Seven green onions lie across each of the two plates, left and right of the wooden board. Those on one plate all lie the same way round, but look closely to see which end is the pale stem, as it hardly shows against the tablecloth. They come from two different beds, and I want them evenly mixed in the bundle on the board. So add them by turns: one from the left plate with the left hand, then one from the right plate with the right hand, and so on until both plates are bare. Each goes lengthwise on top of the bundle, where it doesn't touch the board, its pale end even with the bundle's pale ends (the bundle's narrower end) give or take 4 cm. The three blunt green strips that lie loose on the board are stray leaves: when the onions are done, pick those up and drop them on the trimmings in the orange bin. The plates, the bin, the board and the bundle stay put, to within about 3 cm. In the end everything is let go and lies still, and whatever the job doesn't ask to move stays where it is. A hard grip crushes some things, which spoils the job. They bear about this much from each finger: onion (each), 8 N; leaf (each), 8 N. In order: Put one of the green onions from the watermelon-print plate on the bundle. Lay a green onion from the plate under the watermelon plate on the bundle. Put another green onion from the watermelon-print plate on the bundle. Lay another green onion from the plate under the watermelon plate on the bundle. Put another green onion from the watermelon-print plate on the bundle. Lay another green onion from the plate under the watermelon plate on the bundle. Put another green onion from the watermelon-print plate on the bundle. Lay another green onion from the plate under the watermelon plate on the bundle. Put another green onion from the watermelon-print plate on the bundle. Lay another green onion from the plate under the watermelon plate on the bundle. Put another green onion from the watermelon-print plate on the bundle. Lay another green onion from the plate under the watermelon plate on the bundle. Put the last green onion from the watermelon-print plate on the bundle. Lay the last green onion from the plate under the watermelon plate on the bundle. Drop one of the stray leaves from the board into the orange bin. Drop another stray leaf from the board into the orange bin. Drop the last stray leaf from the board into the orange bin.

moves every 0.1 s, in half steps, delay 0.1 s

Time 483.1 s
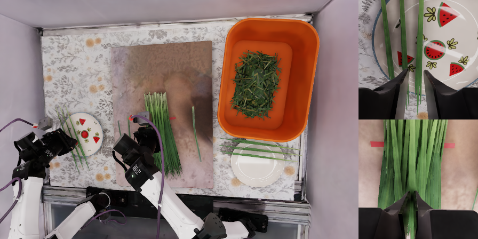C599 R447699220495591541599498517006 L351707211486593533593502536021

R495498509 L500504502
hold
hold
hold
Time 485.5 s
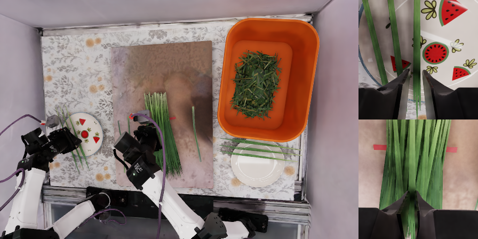C599 R447700221494591541599499517020 L352714210490596526594500535007

R498520502
R500520502
R498516502
R498506502
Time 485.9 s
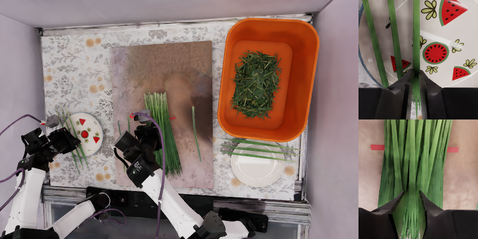C599 R448703220495592540599498517021 L353714210490596526594500535007

R496480504504500504500 L498484504504500502500
R496460504507500507500 L495468511511500505500
R498428504507502507500 L495434511513500505500
R500396502507502507500 L493400513513500505500
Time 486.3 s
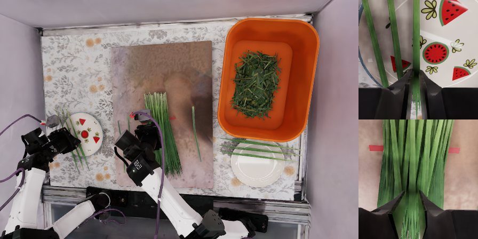C599 R447703221495592539599498517021 L353713209490596526594500535007

R549388491507528511500 L530370517510502503500
R604408476503554510500 L568358518508504501500
R663452456497580508500 L625390506502506498500
R685462462501596512500 L665424498497508494500
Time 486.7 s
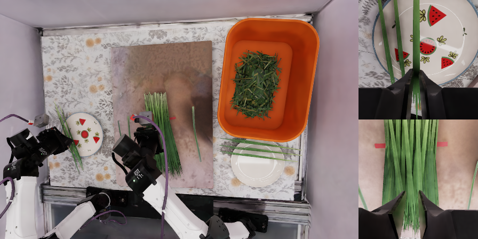C599 R457691218499591540600500502021 L359695215489594533595500531007

R684468468508604515500 L678456493495504494500
R672474471514606517500 L674470495497500494500
R664480474516606519500 L667474504502496496500
R664486472518604516500 L666478510504494498500
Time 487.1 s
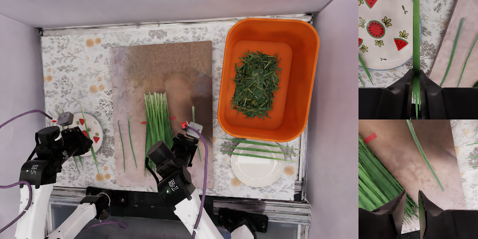C599 R485688212516592537589503454021 L388691214495595530598498521007

R668488472517604514500 L664484516504492498500
R670490469517604512500 L667492518504492498500
R672494467517604510500 L665492518504492498500
R675502459517604508500 L665488518506494497500
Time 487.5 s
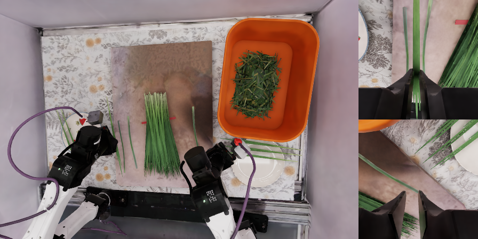C599 R511687208528591532555513417021 L415690216498595530599497516007

R676514453515602505500 L657484519506494497500
R674522449512600503500 L646486516506494497500
R648548455512586501500 L608500512508492499500
R621570464510574499500 L575514507512492501500
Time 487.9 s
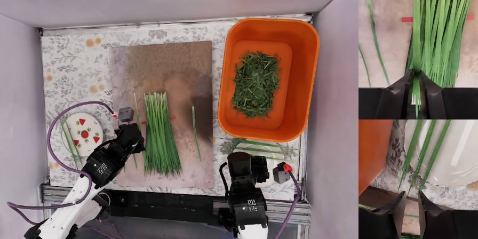C599 R539689202539590520508518402021 L441690220501595532599495514007

R570584477508546499500 L534528503511492505500
R533582493508526499500 L517532510511494505500
R512570503506512497500 L507536511507494505500
R506562503500506498500 L501540508503496508500
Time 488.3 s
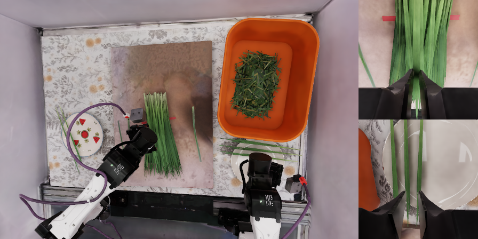C599 R547701198542590513490519402021 L444694219498594533599496516007

R506550499496504498500 L502528504503496506500
R505542493494504497500 L502516504
R505530487494504497500 L502508502
R505522485496504496500 L502506502
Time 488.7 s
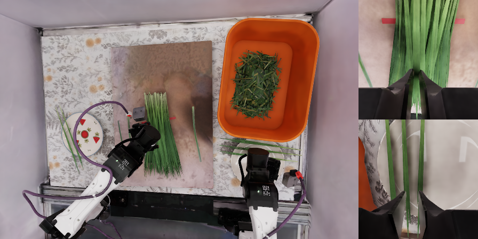C599 R547707199542590511489517402021 L444696220496595532599498517007

R506516483 L502506500
R506514483 L502506500
R506514481 L502504500
R504512483
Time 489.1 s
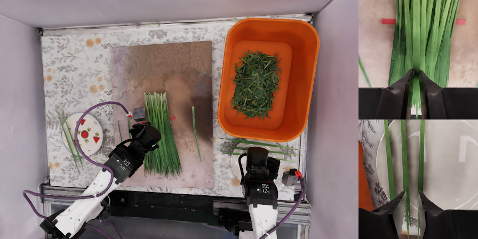C599 R547707199542590511489517402021 L445697220496594533599499517007

R505510485
R503504492
R502500496
hold
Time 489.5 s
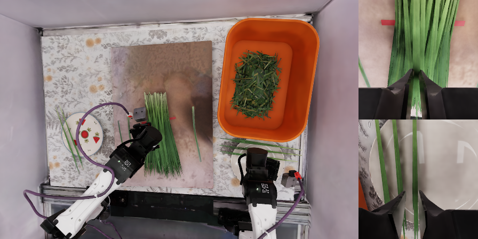C599 R548709197544590508487515402021 L445697220495594535598499517007

R498496502
R498496502
R498496502
R498496502
R498496502
R498496502
R498496502
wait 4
R499520494490498501500 L498512498496502502500
R499542486480500502500 L498528496492502505500
R499540486482500502500 L498528496492502505500
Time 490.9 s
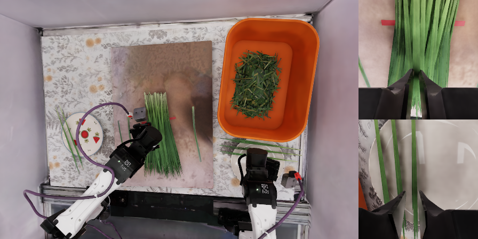C599 R548709197544590508487515402021 L445697220495594534598499517007

R499536488484500502500 L498526496492500505500
R499516494492498501486 L498522498494500505515
R500510498494500501486 L500516498496500502515
R500510496494498501490 L500514498496500502512
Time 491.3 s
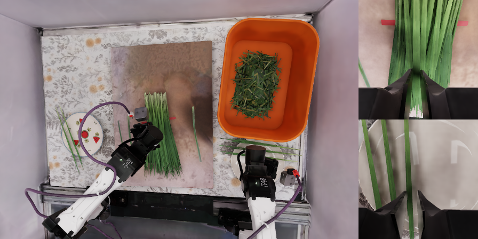C599 R548713197544590504487511401007 L444699220494594533598500517020

R499510494494498501500 L500514498
R499510494494500501500 L500514498
R499510494494500501500 L500510498
R499510494
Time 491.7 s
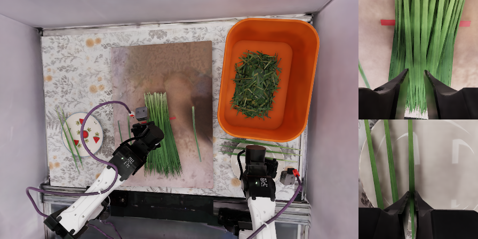C599 R548713197544590504487510401007 L444701220493594532598502517021

R498492498502500502500 L500484500504502496500
R498476504510498501500 L502466502507502493500
R499438506512498501500 L502434502507500491500
R497400508514498501500 L502398504511500489500
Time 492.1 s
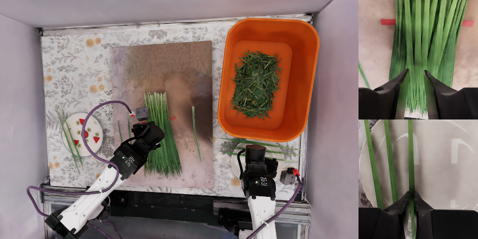C599 R548712197544590504487511401007 L444701219492595531598502517021

R452376501512482501500 L454386502511498491500
R405372491506464501500 L403384499513496491500
R356404468498444500500 L351412492510492495500
R337434454490436499500 L316448488506490501500
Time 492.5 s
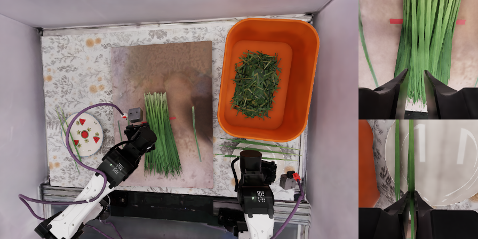C599 R536694199542589517504517402007 L435688220495593536598497520021

R334458450490436499500 L315476482502494504500
R335466456492436499500 L326490483500498504500
R334476466494436499500 L334488490504502502500
R331488474494434497500 L339480500510504499500
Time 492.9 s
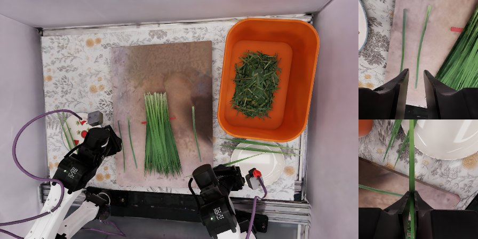C599 R507688193534590528542512410007 L405688216488594532596502529021

R331496496494426497500 L339480500512504501500
R333496516494418497500 L339480502512506501500
R348494551494410497500 L341486501512506503500
R357492576496402498500 L342490503512508503500
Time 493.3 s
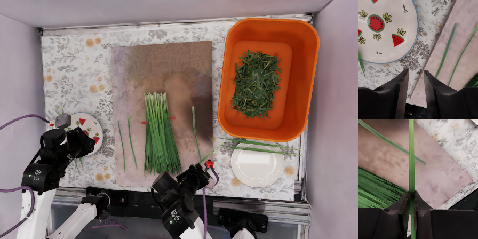C599 R481689193525590535574506433007 L378687214486594532593502536021

R365488598496396498500 L340500503512508503500
R370486609498390498500 L340504505513510505500
R380486614498390498500 L366532509513512505500
R392488613500392498500 L391560515510514503500
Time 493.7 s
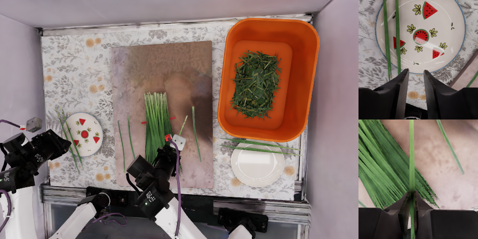C599 R460689208509591540597502474007 L351689211482593532591503542021

R421502594504412498500 L440574520510516501500
R445516574508430499500 L470572525510514501500
R474530539506454499500 L489554527510512501500
R480528524506470503500 L491540527510508501500
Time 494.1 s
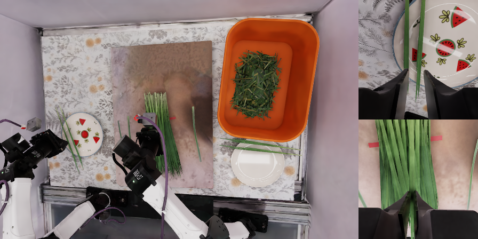C599 R451693219498591541600498510006 L345703210485594530592502538021

R486526519505484506500 L491526527508506499500
R490526517502490504500 L494520521506506499500
R488512517503494508500 L496510518506504499500
R488506517503496508500 L497502514506504499500
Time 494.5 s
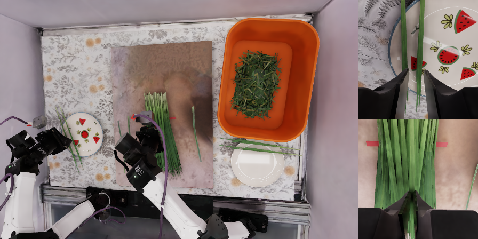C599 R450697220497591541599497515007 L344708211486594530593502537021

R489504515503496508500 L497496514508504499500
R491500513503498508500 L497494514508504499500
R491500513503498508500 L497494514508504499500
R491500513503498508500 L497496512508504499500
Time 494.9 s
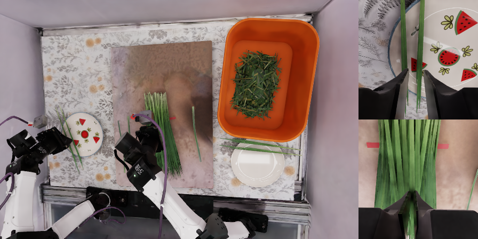C599 R450698220496591541599497516006 L344708211486594530593502537021

R493500511503498506500 L497496512506502499500
R497500508 L497496508
R501498506 L498498504
R500496502
